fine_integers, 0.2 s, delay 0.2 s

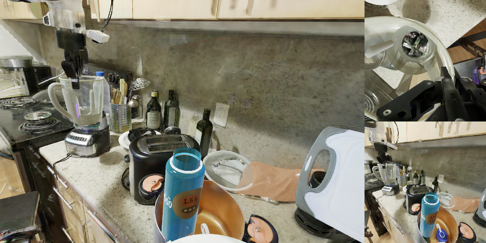R 375 277 505, -1 4 -100, -32 -95 -3, 6. Camera 367 -413 658, 50 77 -39, 86 -51 9
37478,27690,50520,-30653,5040,241,597

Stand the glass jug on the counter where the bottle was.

34264,21070,48253,-30009,4941,-211,0
